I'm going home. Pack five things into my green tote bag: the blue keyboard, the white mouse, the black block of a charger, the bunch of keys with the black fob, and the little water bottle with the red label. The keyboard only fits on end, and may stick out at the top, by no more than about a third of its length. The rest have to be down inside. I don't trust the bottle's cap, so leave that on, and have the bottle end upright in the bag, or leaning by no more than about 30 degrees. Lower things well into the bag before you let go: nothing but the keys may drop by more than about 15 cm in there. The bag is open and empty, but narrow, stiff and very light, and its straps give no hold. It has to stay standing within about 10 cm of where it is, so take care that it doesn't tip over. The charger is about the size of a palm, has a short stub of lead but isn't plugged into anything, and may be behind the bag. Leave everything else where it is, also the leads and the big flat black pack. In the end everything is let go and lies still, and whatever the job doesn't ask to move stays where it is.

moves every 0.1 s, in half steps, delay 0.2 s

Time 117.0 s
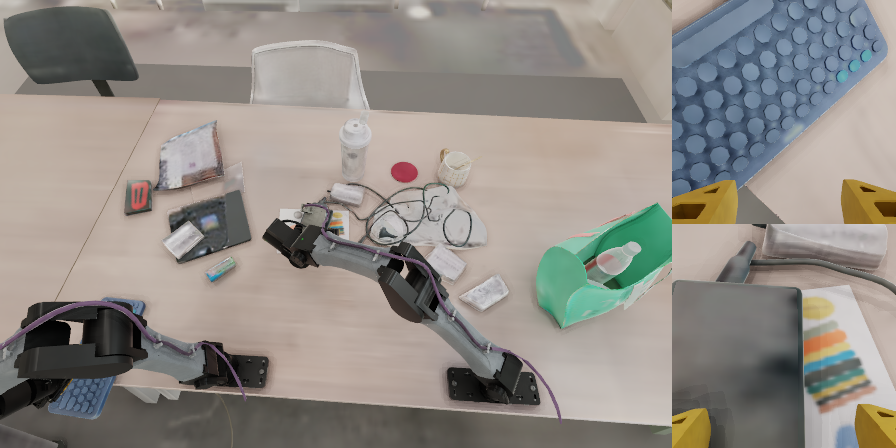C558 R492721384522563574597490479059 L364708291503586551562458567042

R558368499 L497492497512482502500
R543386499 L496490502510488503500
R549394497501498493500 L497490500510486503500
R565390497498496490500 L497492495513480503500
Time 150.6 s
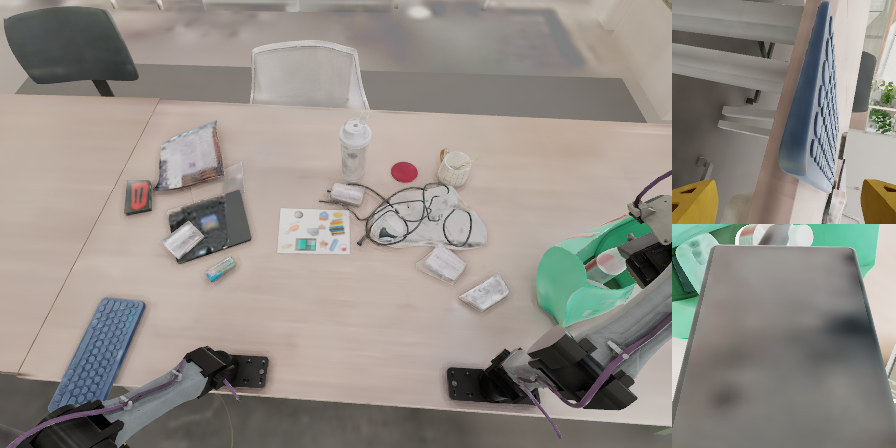C558 R644642319547584526581447526082 L369730262441535573477406527059

R510480519509496492490
R505488512505498494490
R502496507
R502502504
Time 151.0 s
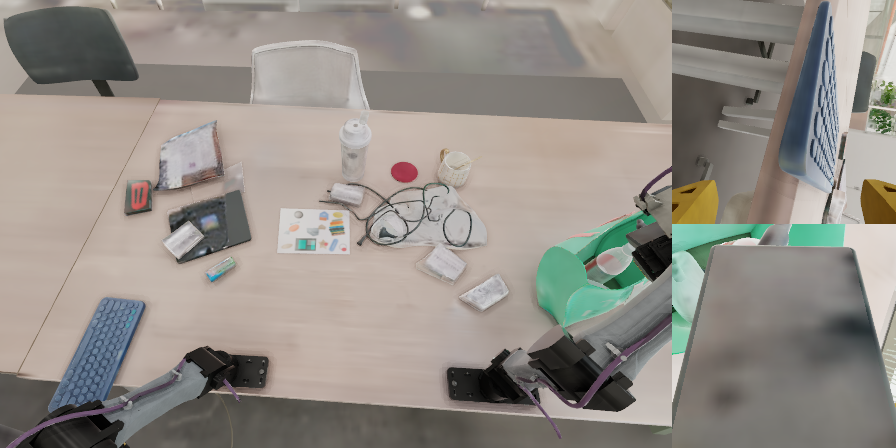C558 R645638322551580532577441524082 L369730262441535573477406527059

R500504500
R498506499
R498506499
R500506497
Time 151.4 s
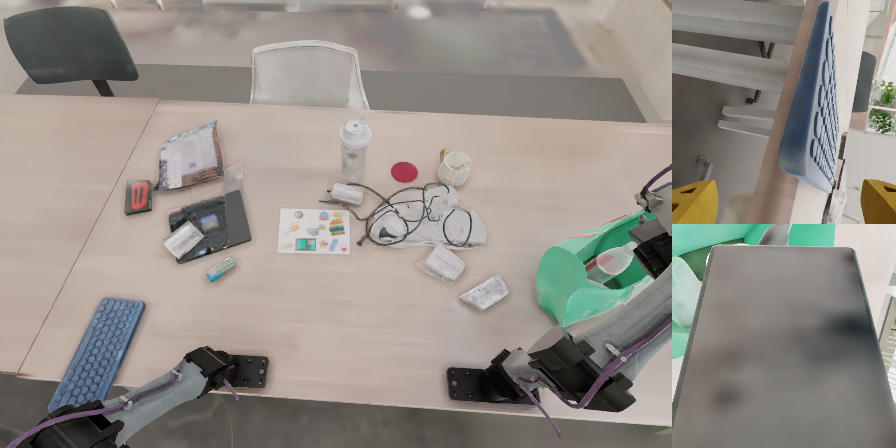C558 R646637323551579533577440524082 L369730262441535573477406527059

R500506497
R500506497
R500506497
R500504497
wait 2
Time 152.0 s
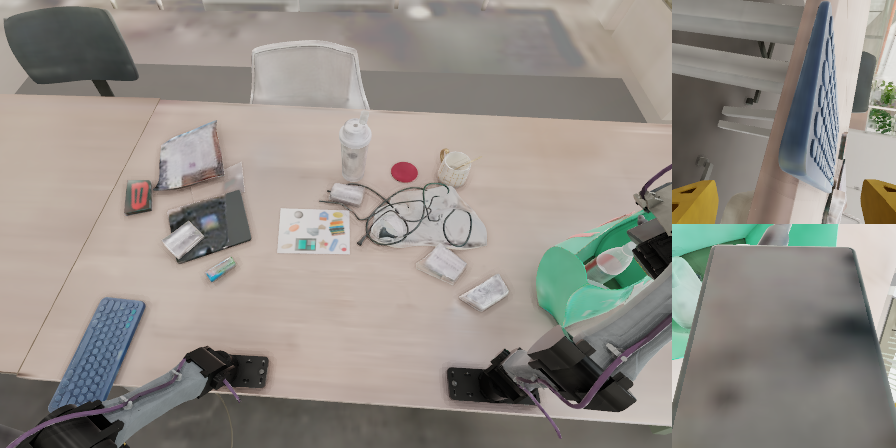C558 R645638323551579533577441524082 L369730262441535573477406527059

hold
L490502515502502501500
L480504530503504503500
L471506541506504505500
L463506547508504506500
L460504545508502509500
L460504542508500509500
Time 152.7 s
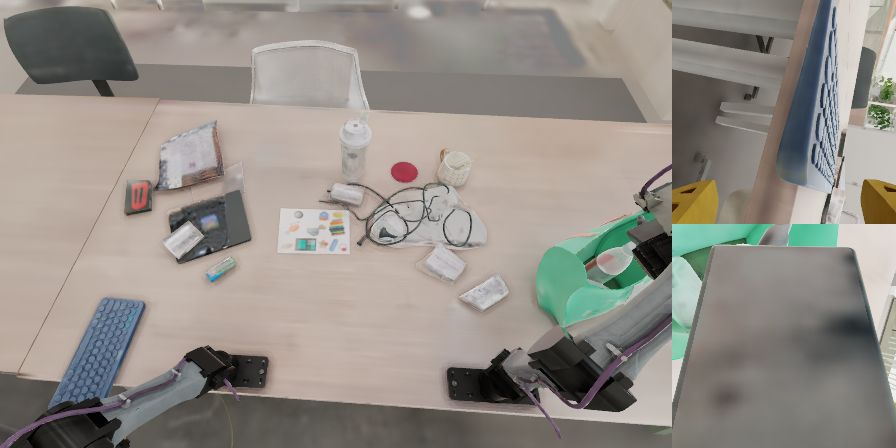C558 R645638323551579533577441524082 L367731267444534575478406526059

R512522507494502508490 L458502541508498509500
R523542516487502513490 L457502539508498509500
R530558523483504517490 L465496523505498509500
R537572528479504522490 L474492507501496511500
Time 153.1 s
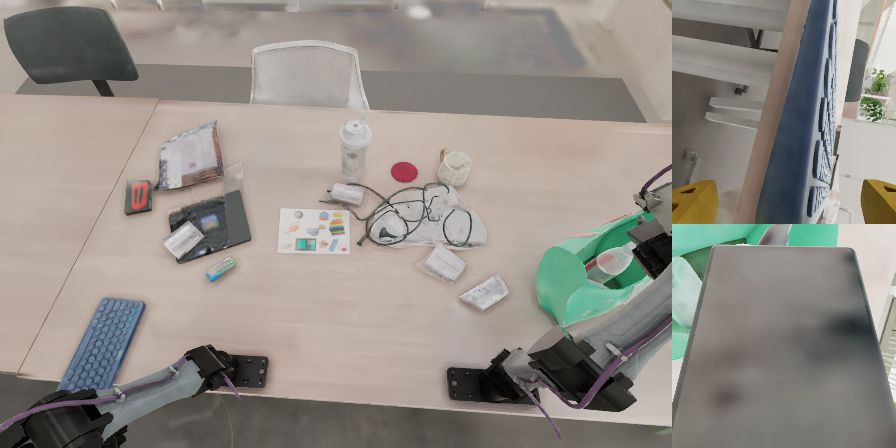C558 R646638323551580533577441524082 L363733275445530578479405522059

R533572525480504520490 L480488496499496510500
R528566523482506519490 L485488496499496510500
R522560521483506517490 L488484498499498510485
R519560521483506517490 L488480498499498510485
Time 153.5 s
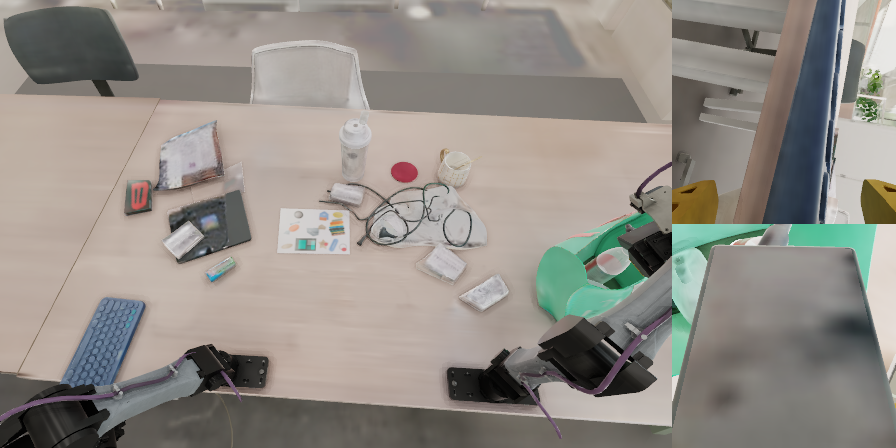C558 R650648327542587524582452530082 L361734276444529578479405521059

R516564518483506517490 L490478499499500507472
R514566517482506519490 L492476501499500507479
R513564516482506519490 L493470499498500506477
R513564516482506519490 L493466499498500506487
